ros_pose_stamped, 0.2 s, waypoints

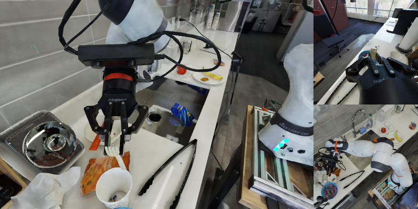R 418 508 429, -48 75 -46, 84 53 -2, 24. Camera 272 637 677, 35 -72 -60, -88 -48 6
pose: {position: {x: 0.4178, y: 0.5085, z: 0.4286}, orientation: {x: -0.416, y: -0.747, z: -0.244, w: 0.458}}
gripper: {position: 0.0244}

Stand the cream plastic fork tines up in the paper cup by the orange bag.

pose: {position: {x: 0.4262, y: 0.5282, z: 0.4275}, orientation: {x: -0.426, y: -0.740, z: -0.262, w: 0.450}}
gripper: {position: 0.0130}
